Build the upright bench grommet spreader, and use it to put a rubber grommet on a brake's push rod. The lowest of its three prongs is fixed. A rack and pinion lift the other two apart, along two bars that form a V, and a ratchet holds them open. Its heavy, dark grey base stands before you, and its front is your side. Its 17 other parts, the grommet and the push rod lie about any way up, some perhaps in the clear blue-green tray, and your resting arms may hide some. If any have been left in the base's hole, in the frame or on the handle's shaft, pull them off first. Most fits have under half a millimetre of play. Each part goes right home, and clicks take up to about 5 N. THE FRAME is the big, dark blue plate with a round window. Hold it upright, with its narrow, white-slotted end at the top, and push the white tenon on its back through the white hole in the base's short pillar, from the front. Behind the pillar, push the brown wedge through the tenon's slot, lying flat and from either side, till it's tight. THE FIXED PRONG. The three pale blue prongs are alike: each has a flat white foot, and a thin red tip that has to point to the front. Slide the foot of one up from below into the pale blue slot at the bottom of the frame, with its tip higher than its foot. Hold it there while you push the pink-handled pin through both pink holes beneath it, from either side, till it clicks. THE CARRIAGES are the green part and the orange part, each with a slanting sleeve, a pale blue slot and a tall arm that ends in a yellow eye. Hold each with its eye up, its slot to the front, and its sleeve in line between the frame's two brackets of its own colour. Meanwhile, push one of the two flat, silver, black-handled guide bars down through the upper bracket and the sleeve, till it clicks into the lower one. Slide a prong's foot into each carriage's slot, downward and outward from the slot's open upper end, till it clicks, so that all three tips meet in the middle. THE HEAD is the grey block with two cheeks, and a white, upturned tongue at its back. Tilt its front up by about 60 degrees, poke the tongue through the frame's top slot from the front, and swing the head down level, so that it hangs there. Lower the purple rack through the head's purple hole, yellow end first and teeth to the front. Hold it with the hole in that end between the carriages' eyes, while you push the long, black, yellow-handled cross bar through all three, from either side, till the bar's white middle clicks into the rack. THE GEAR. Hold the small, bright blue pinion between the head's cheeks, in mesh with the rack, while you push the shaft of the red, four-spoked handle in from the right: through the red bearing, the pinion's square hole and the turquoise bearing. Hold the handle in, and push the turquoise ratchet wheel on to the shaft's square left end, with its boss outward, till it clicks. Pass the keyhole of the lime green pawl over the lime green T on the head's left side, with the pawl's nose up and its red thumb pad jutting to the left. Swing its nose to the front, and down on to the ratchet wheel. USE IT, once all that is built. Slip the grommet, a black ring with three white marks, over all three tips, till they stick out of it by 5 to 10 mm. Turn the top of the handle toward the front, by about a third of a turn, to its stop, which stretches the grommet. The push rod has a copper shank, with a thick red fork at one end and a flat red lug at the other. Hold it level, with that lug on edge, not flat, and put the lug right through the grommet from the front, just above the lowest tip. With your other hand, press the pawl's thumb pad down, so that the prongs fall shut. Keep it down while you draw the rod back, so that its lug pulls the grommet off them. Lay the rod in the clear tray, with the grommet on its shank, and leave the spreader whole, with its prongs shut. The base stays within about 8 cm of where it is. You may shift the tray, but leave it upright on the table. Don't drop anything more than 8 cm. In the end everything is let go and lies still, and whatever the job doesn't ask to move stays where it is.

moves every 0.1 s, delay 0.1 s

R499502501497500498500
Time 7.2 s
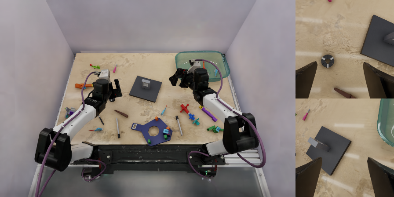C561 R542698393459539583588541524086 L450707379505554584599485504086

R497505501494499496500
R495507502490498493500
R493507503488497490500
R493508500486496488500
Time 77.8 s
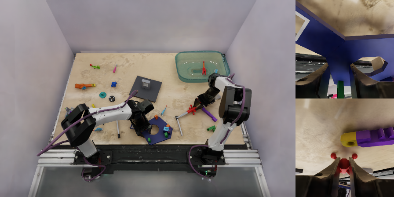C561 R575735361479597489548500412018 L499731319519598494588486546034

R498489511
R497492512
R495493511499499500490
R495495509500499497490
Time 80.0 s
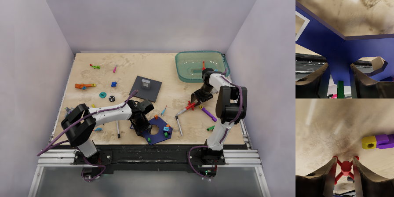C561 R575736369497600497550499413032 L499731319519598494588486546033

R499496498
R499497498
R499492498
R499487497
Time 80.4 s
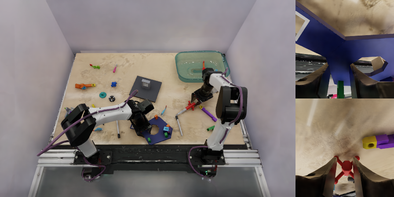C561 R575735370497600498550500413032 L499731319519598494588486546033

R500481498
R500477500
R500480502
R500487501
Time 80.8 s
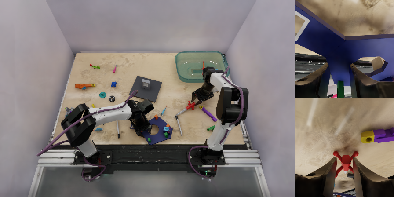C561 R575731370497600498550500413032 L499731319519598494588486546033

R500493499
R500495499
R500495500
R500496501
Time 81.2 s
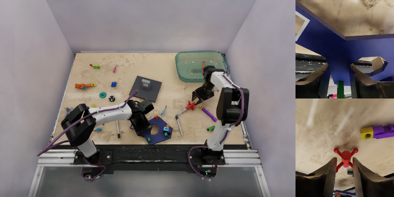C561 R575730369497600498550500413032 L499731319519598494588486546033

R500496501
hold
hold
hold
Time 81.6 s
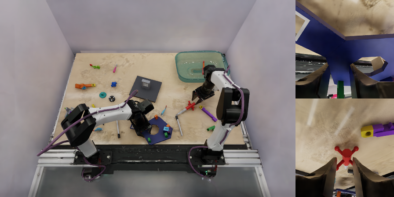C561 R575728370497600498550500413032 L499731319519598494588486546033

hold
hold
hold
R499495502501501500500 L500491503501502500490
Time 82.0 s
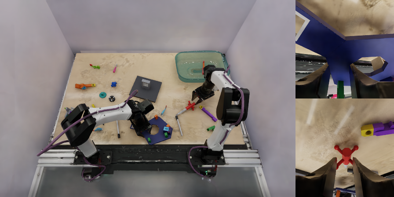C561 R575728369496600498551500414032 L499731319519598494588486546033

R498489502 L500482506503504499490
R487480508504501505500 L500480516508508497490
R476474512506502510500 L502478525513512494490
R477477510506503510500 L504482526513511494490
R469475510506503512500 L504486528514512494490
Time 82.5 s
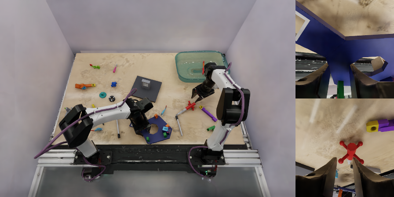C561 R573724372492600501550505414032 L497728321520598496590483540033

R463474510507503514500 L506489530515513494490
R460472512507503515500 L507488532517514493490
R457469514508503517500 L508487536519514493490
R457467515508503519500 L508487537520515493490
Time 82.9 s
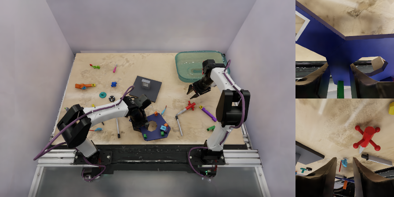C561 R564718375481598506548515414032 L496727326521598503594479528033

R460469513507503518500 L508488535519514494490
R459469515506502519500 L507488536520514495490
R457467517506501520500 L506488536521514495490
R458468518507501519500 L506488535520513495490
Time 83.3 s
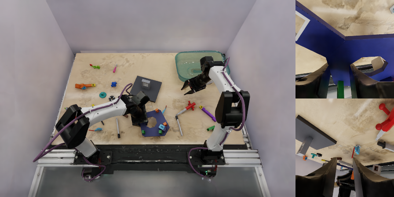C561 R554710378466593511544526414032 L495726333525596513596474513033

R457471520505500520500 L505488536521513496490
R456474521503500521500 L503491535521513497490
R458476523503499521500 L503492533520512498490
R457482524501498521500 L501492535522513499490
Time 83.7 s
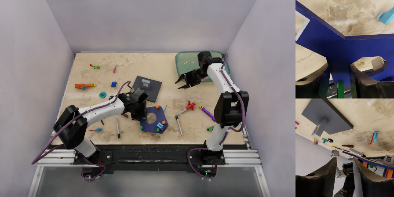C561 R543700383451586516539538416032 L495724340529593524596471497033

R457487524499497521500 L501490539524514499490
R456488528498497522500 L501488542527515500490
R456489530499496523500 L501486545528515501490
R456492531498495523500 L502484545530515501490
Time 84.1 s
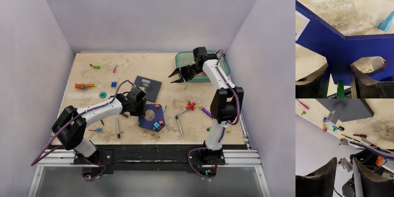C561 R533696389437576515534544417032 L493724347531589534595475480033

R457495531497494523500 L502482545530515502490
R462499527497495520500 L502481544531514502490
R468502521497495518500 L503478544532514503490
R474503516497496515500 L504475543533513503490
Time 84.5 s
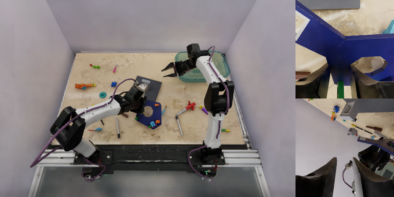C561 R523695398424565511529548417032 L492723356534581547591485461033

R477501515498496513500 L504473543533512503490
R478503515498496512500 L504470542533510503490
R479506514498496512500 L504468541533509503490
R480509512497496511500 L503466538533508503490
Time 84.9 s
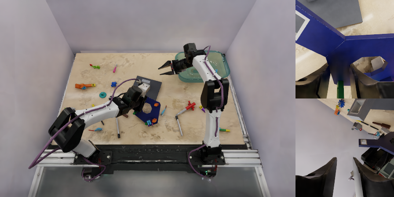C561 R519696403419558508527549417032 L491721363536571560585501447033

R481511512497496511500 L503464536533507503490
R481512511498496511500 L502463534532506504490
R481511511498496511500 L501463532532505504490
R481512510498496510500 L501462529531504504490
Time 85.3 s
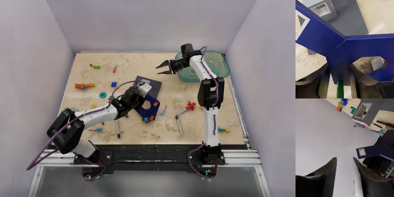C561 R515699406415552505525548416032 L490717369539559571578519441033

R482512511498496510500 L500461527531503504490
R483513510498496510500 L499459525532502505490
R483515509497496510500 L497458523533501506490
R484516508497496510500 L495456520534500506490
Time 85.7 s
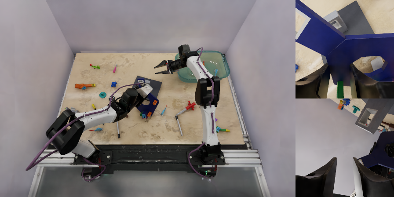C561 R512702409412548502524548416032 L490712374541545579573537442033

R484518507497496509500 L495454517534500506490
R487514505497496508500 L494451514535499506490
R490510503498497506500 L494448513535498506490
R492504500498497506500 L495448514535497504490
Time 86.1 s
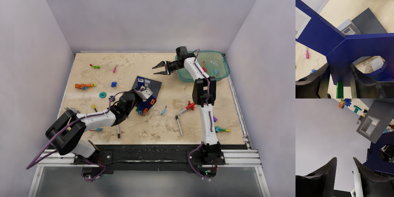C561 R510706412410544500524548416032 L486707377539531587565558450033

R493501498498498505500 L496447516534496503490
R493501498499498505500 L500459520528496500490
R493502498498498504500 L503473521520497498490
R493503498499498504500 L504482521515497497490
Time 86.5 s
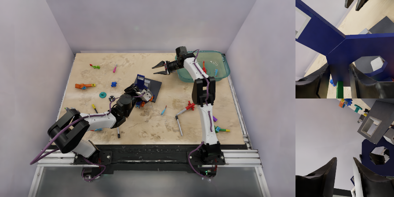C561 R509706412409542499523548416032 L485700380538513592560572465033

R495505498498498502500 L504482520512498495490
R497505500 L503478518512498493490
R500504500 L504474516511498492490
L506471515511499492490
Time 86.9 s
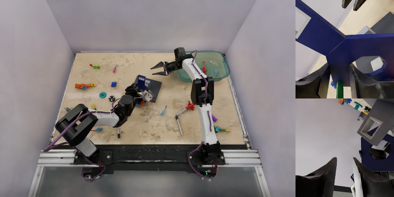C561 R508707411408539497524548415032 L485704383536512593557576468033

R502497500 L508472515510499492490
R502496500 L508473516510499492490
R502496500 L507475516510499492490
R502497500 L507476515509500492490
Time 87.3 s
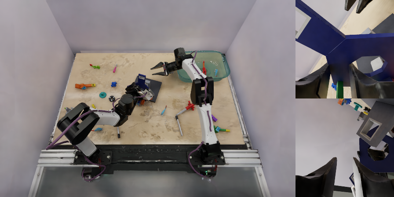C561 R508708411408539496524547415032 L486703385535511593558576469033

R501498500 L507476514509500492490
L508475515510500492490
R501498500 L508474513510500492490
L508474512509500492490
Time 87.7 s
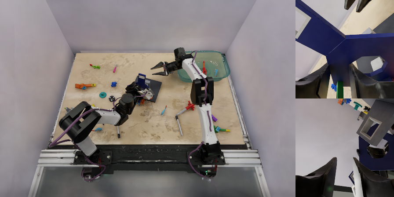C561 R508707411408539496524547415032 L486704386535511593558576469033

L506474510509500492490
L506474510509500493490
L506474510509500493490
L506474510509500493490
L506476509508500493490
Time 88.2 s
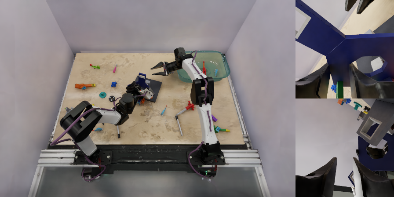C561 R508707411408539496524547415032 L486703387535510593558576470033

L504478507508500493490
L503479506507500493490
L502479504507500493490
L501480503506499493490
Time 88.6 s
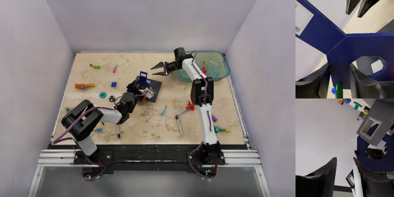C561 R508707411408539496524547415032 L487703388536508593558576471033

L501482502506499494490
L500488501504499496490
L498499499
L497513497496499503490
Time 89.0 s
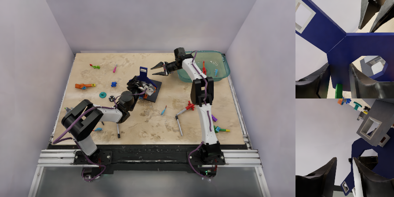C561 R508707411408539496524547415032 L489694390536496593565573478033

L497519497494499505490
L497519496494499505490
L497518496494500505490
L498517496495500504490
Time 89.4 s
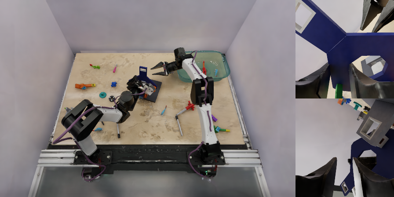C561 R508707411408539496524547415032 L488694390536496593565573478033

L499513496496500503490
L499508497497500502490
L499503499
hold
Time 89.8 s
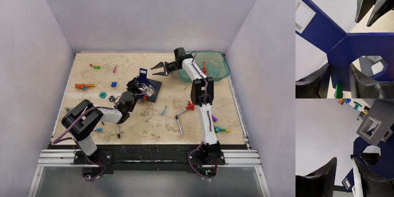C561 R508707411408539496524547415032 L488698389535501594562574475033

L500497500
L501496499
L501496500
L500496500
L500496500
L500496500
L500496500
L500496500
L500496500502501498490
L500496499503502498490
L500497499504502498490
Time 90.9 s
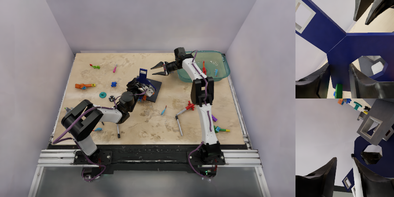C561 R508707411408540496524547415032 L487698389535502594562574475033

L501496498504503497490
L501495499505503497490
L502497500505504498490
L502498500504504498490
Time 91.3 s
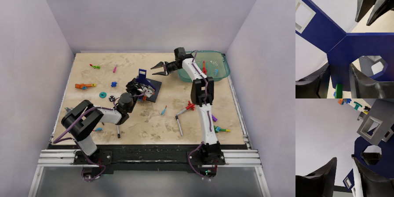C561 R508707411408540496524547415032 L487697388536499593564573477033

L503500501504504498490
L503502500504504499490
L503504500504504499490
L503506500503504500490
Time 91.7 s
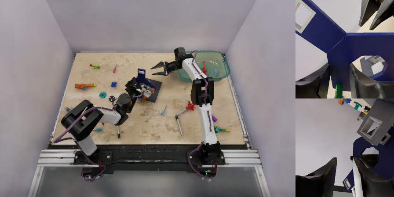C561 R508707411408540496524547415032 L487695388537493592566572478033

L503508501503504500490
L503508501503504500490
L503507500503504500490
L503508500503504501490
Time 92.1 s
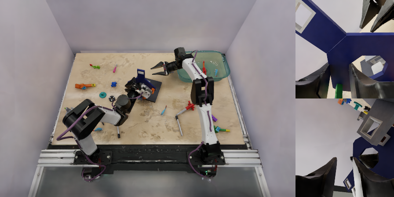C561 R508707411408540496524547415032 L486695388539490592567571479033

L503506500503504501490
L504506503503504501490
L505507505502503501490
L506507507501503502490
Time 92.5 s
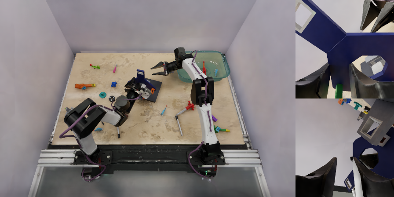C561 R508707411408540496524547415032 L486694388540486590568570480033

L507507509501503502490
L507504509501502502490
L507503509
L507500508
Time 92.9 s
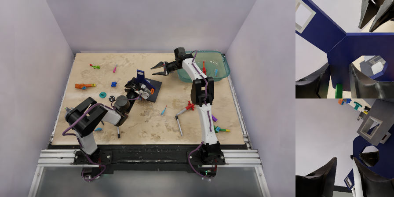C561 R508707411408540496524547415032 L486696388541487590568571479033

L507499507
L507500507
L507501507
L506501506
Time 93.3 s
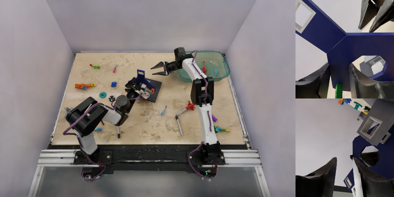C561 R508707411408540496524547415032 L487696389541487590568571479033

L503500503
L501498501
L500496500
L500497500
